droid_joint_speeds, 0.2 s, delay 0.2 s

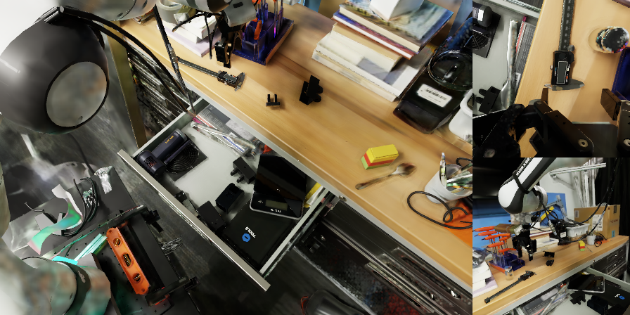R joints 19 30 9 -92 -7 124 86, 625 307 438, 3 1 -100, 84 55 3, 69. Camera 287 -242 1052, 25 40 -88, 83 -55 -2

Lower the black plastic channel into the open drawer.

[-0.22, -0.03, 0.13, -0.07, -0.05, 0.03, -1.25, 0.18]
